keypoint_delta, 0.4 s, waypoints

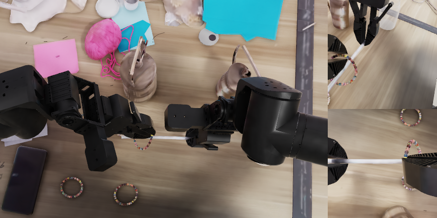R 70 895 205, -31 95 -2, -5 0 100, 7. L -36 835 209, 60 80 -4, -76 56 -32, 8. Camera 974, 0 96 30, 100 0 0

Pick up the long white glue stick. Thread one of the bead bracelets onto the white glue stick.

R500500500500500507500500493 L506503500488509496511493506
